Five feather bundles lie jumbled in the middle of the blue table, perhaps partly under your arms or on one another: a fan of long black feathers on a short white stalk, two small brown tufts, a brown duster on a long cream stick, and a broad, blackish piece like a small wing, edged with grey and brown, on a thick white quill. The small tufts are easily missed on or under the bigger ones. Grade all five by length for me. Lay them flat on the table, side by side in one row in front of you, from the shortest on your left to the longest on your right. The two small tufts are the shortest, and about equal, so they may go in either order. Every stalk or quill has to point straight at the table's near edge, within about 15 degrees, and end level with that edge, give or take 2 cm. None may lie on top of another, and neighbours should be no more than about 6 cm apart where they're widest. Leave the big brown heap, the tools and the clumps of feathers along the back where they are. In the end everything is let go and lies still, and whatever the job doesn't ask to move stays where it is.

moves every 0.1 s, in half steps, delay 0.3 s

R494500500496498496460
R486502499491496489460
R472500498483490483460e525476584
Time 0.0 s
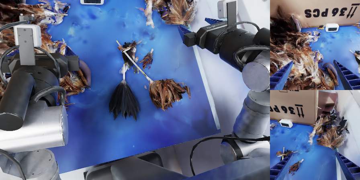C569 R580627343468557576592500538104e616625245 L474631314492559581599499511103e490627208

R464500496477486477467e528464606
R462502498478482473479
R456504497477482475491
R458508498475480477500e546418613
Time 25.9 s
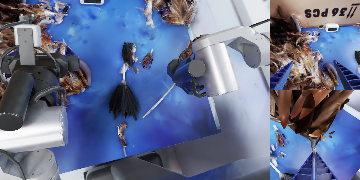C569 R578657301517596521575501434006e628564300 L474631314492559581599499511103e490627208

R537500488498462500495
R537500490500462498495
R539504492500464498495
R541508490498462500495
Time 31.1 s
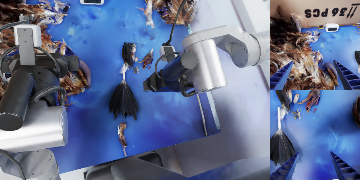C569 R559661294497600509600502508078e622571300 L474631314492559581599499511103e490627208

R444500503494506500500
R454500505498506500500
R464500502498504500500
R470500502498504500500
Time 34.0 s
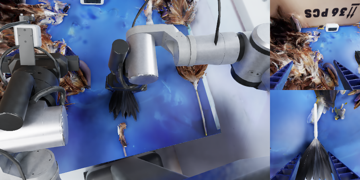C569 R533674294500600500600500500060e594584296 L474631314492559581599499511103e490627208

R500500500500500500460
R500474500
R500446500
R498430504
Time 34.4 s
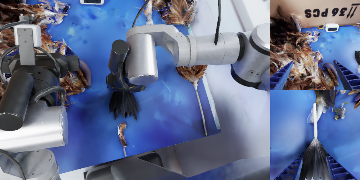C569 R533674294500600500600500499053e594583297 L474631314492559581599499511103e490627208

R498430502e512480509
R498458502e508494504
R498486500
hold
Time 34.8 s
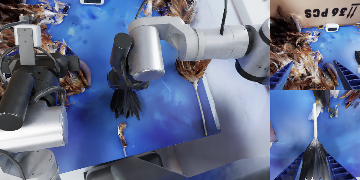C569 R533664294500600500600500500053e595579298 L474631314492559581599499511103e490627208

hold
hold
hold
R500500502500466500490
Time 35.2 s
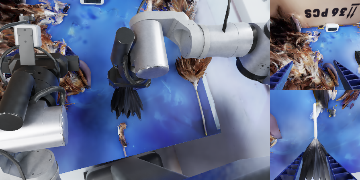C569 R533661294500600500600500500053e596579299 L474631314492559581599499511103e490627208

R500500502500432500490
R498498500500410500490
R498498500500398500490
R498500500500394500490e486502495
R498500500500396500490e490506495
R498500496500396500490
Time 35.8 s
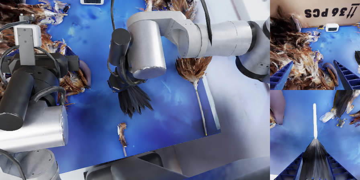C569 R533661294500600500586500551053e594577299 L474631314492559581599499511103e490627208

R498500498502394500490
R498500498502394500490
R500500500500394500490
R500498502500394500490e506502502
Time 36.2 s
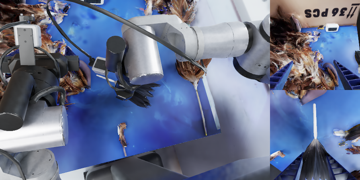C569 R533661294500600500524500597053e592577298 L474631314492559581599499511103e490627208

R500498502502394500490e510504501
R500500496500406500490
R500500498500418500490
R514500493500448500490
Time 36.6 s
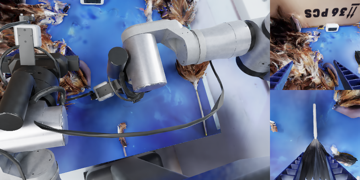C569 R533661295500600500447500585053e592575299 L474631314492559581599499511103e490627208

R531502486500474500490
R549504477500474500490
R562506469500470500490
R554506473500474500490
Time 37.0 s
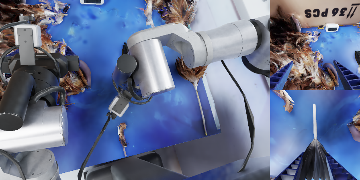C569 R534661294500600500414500551053e595574300 L474631314492559581599499511103e490627208

R554504473498474500490
R560504469498470500490
R554504473500474498490
R554504471500474498490
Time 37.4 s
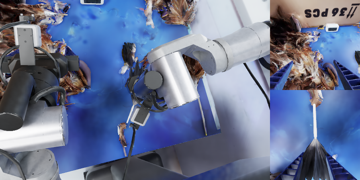C569 R546661289500600500406500533053e605573301 L474631314492559581599499511103e490627208

R560504469500470500490
R556506471498474500490
R554506471498474500490
R560504471498470500490e540468498
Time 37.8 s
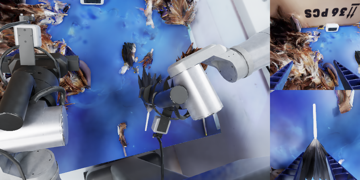C569 R557662284500600501401500514053e615571301 L474631314492559581599499511103e490627208

R556504471498476498490e530462500
R549510479500476500490
R547516477500476500490
R545516477498482498490
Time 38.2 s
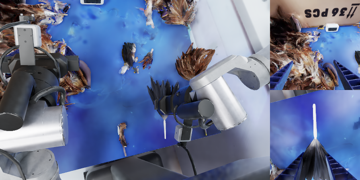C569 R568663279500600500400500496052e623568301 L474631314492559581599499511103e490627208

R523522483498490500490e502494500
R510528495e488498503
R506526500
R504522500500498498490
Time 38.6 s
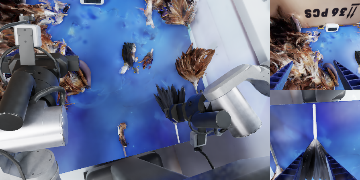C569 R577665275500600500402500481052e630566299 L474631314492559581599499511103e490627208

R502518496
R500514498
R500510498
R500510498
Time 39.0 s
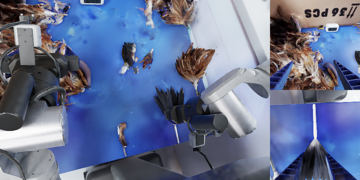C569 R578671274501600500402501479052e628566300 L474631314492559581599499511103e490627208

R500512498
R500514498e490500503
R500510498500498500525e490496503
R500504502500498500525
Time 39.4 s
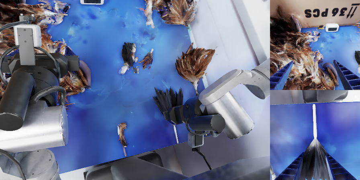C569 R579673274501600500402501479052e628568300 L474631314492559581599499511103e490627208

R500500502500500500521
R500500502500500500505
hold
hold
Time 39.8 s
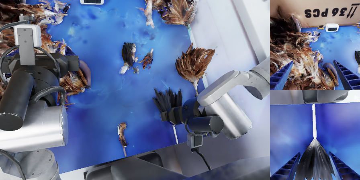C569 R578674274501600500402500479073e627568300 L474631314492559581599499511103e490627208

hold
R500478500
R500458500
R489436523502506500473
R479424545504514500473
R470444566508518500484
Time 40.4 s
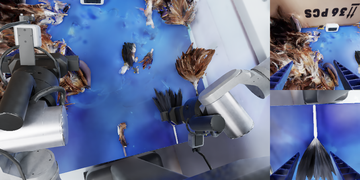C569 R579672274501600499402501479076e627565300 L474631314492559581599499511103e490627208

R470472570506520500500
R472486573506522500500
R479492547506514500500
R479496545504514500500
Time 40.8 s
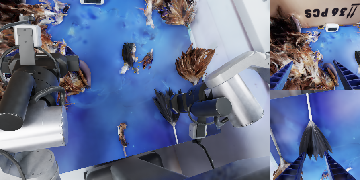C569 R576661281502600501401502488050e627556301 L474631314492559581599499511103e490627208

R477500557504520498500
R470498574506522500500
R479498547504514500500
R479498549504516500500
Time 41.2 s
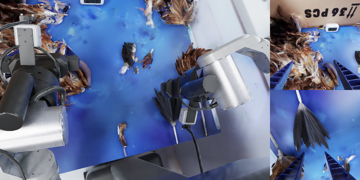C569 R571659294503600504400503502050e624555301 L474631314492559581599499511103e490627208

R475500559504520500500
R472498575508524500500
R483500547506516500500
R484504543504514500500
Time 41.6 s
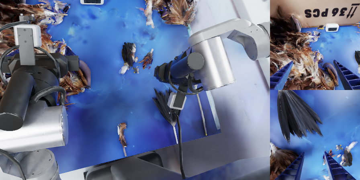C569 R567659305504600506401503515050e621555302 L474631314492559581599499511103e490627208

R481508547504516500500e468500504
R479506549504516500500e468502502
R486504541504512500500
R488504531502510500500
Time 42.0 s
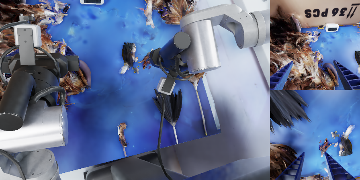C569 R563659315504599509403502526050e617556303 L474631314492559581599499511103e490627208

R493506516
R493506514502504500500
R495506512502504500500
R493506512500504500500
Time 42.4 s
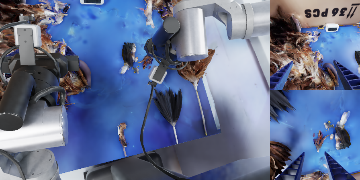C569 R560660323505599511407501536050e611557303 L474631314492559581599499511103e490627208

R493506512500504500500
R493506510500504500500
R496506508500504500500
R496506508502504500500
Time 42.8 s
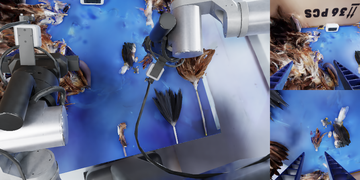C569 R559661326506599512408501538050e610558303 L474631314492559581599499511103e490627208

R496504506
R498504504
R500502500
hold
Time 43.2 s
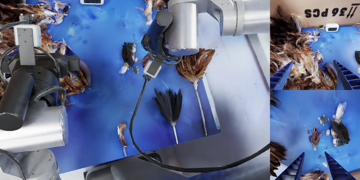C569 R558662328506599513409500541050e608559303 L474631314492559581599499511103e490627208

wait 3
R500512500
R500524502
R502542502
R502556504
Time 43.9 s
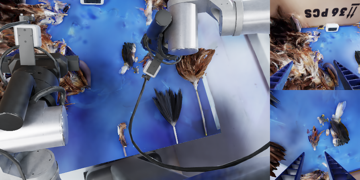C569 R558662329506599513409500541050e608560303 L474631314492559581599499511103e490627208

R504552504
R504542504
R504526504
R502516502e488498499
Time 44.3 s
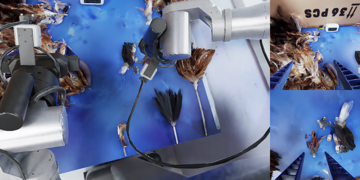C569 R558670329506599513409500541050e606564303 L474631314492559581599499511103e490627208

R502506504498500500460e490490501
R500500504500500500460
R502498506502500500463e504504500
R500498502500500500476e508508500
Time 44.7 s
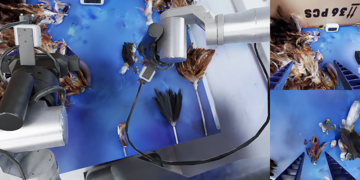C569 R558676329506599512409500541044e604567302 L474631314492559581599499511103e490627208

R500500500498502500476
R500498502500500500476
R500470502e516492503
R500444500e524476503
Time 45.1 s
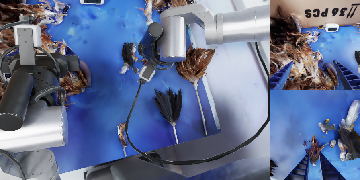C569 R559676329506599512409500541025e604566303 L474631314492559581599499511103e490627208

R498432502
R496432500
R498458502
R500486500
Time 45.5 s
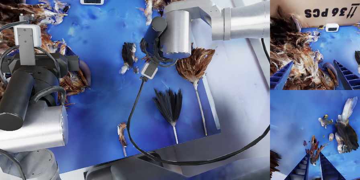C569 R559669330506599512409500541025e606562303 L474631314492559581599499511103e490627208

Re506510500
Re506510500
Re506510500
Re506510500
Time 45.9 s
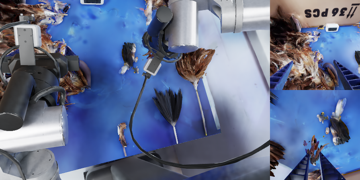C569 R559662330506599512409500541025e606556303 L474631314492559581599499511103e490627208

Re506510500
R500500500502526502490
R500500500504550506490
R498500500504566508490
R500500500503576510490e504528500
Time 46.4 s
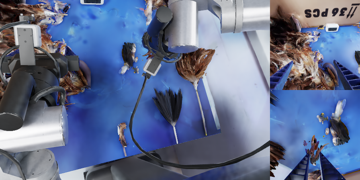C569 R558662330506599512411500545025e606556303 L474631314492559581599499511103e490627208

R498500500503578510490e506532500
R498502498503578510490
R496500500503570510490
R498500500504562508490
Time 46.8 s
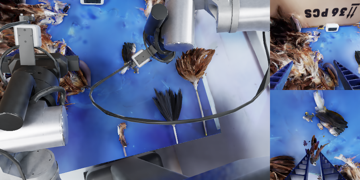C569 R559662330506599513437494577025e606558303 L474631314492559581599499511103e490627208

R493502486502542504490
R486502469498522504490
R477502449496522504490
R472502436496528504490
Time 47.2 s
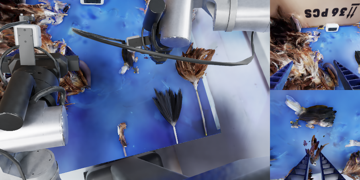C569 R558662330506599512488488599025e605562303 L474631314492559581599499511103e490627208

R473502446496520504490e492518498
R475500448496520504490e494522498
R473502440494528504490
R473502446496522504490
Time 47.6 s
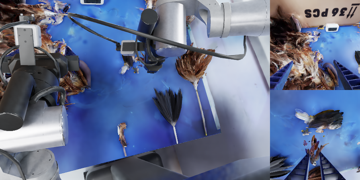C569 R554663320505599509507490599025e603563303 L474631314492559581599499511103e490627208

R475502448496524502490
R473502438496528502490
R475502446496522502490
R477502447496522502490
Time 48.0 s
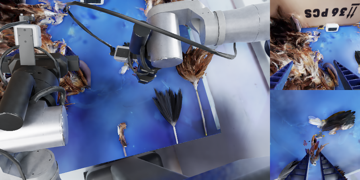C569 R549663309504600506525493597025e601566302 L474631314492559581599499511103e490627208

R471502438494528502490
R475500444494520502490
R477500449496522502490e486524493
R473502440496530502490e482528491
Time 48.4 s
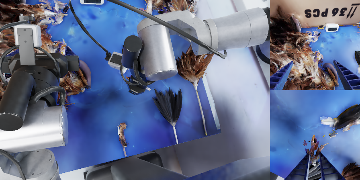C569 R544663298504600502543496590025e597568301 L474631314492559581599499511103e490627208

R475502444494522502490
R475500448496522500490
R473502440494528500490
R475502446494522500490
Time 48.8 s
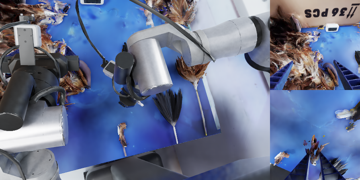C569 R539664287503600498559500581024e593572300 L474631314492559581599499511103e490627208

R477502449496524500490
R471500438496528500490
R477500447496520500490e483524487
R475502448494522500490e483526485
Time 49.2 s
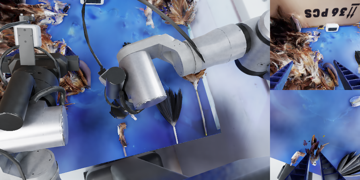C569 R535664277503600495570502571024e589574298 L474631314492559581599499511103e490627208

R471502438494530500490
R475500448496524500490
R475500448494522500490
R471502440494528498490
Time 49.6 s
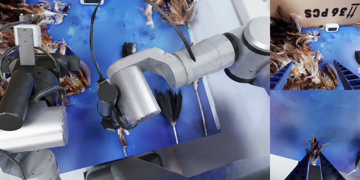C569 R529664265502600491584503554024e584578295 L474631314492559581599499511103e490627208

R475502448496522500490
R476510457496520500490
R478516457496522498490
R482516459496516498490
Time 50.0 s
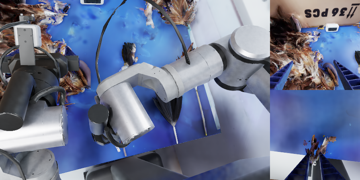C569 R524665253502599487592503538024e579582292 L474631314492559581599499511103e490627208

R491522481498508500490
R496526494
R500526498
R498520496500502500490
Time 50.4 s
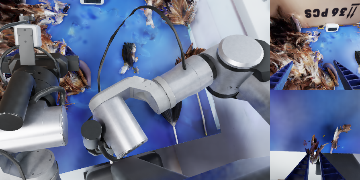C569 R520668246501599485596503526024e575585288 L474631314492559581599499511103e490627208

R498518498
R498514498
R498510498
R498510500
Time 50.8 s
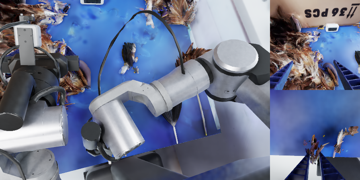C569 R520672245500599485597503525024e575587287 L474631314492559581599499511103e490627208

R498512500
R500512500
R500508498498500500521
R500504500500500500521
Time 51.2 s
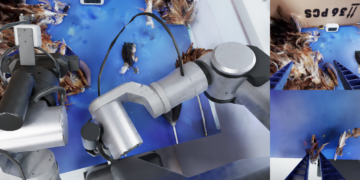C569 R520674245500599485597503525024e575588286 L474631314492559581599499511103e490627208

R498502498500502500517e494492502
R498500498
hold
hold
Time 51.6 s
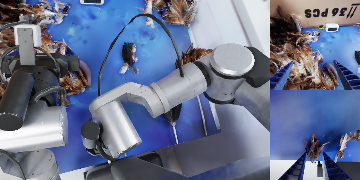C569 R520676245501599484597503525041e575589286 L474631314492559581599499511103e490627208

hold
R500482500
R500464500
R503448522
R508442543502504500500
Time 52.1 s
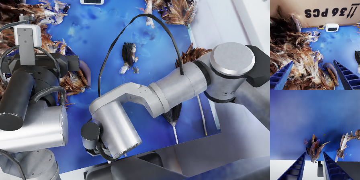C569 R520676245500599484597503524043e575588286 L474631314492559581599499511103e490627208

R510462563504506500526
R512486567504506498526
R516496569504508498515
R514496571504508500500
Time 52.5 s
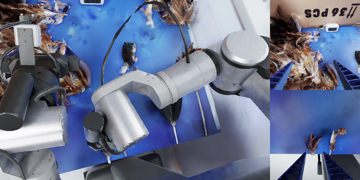C569 R521667249501599485597503523043e577583290 L474631314492559581599499511103e490627208

R516496573504508500500
R516496571504508498500
R514496571504508498500
R514496573504508500500
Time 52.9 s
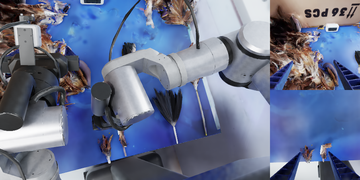C569 R524665264500599488598502518068e583580294 L474631314492559581599499511103e490627208

R516496573504508500500
R516496573504508500500e524502505
R514496573504508500500e520504505
R516498571502510500500
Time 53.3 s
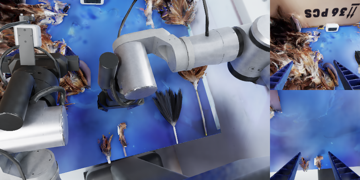C569 R527664277501600490599501514068e588578297 L474631314492559581599499511103e490627208

R516498571504510498500
R516498573504508498500
R514496573504508500500
R516494575504510500500
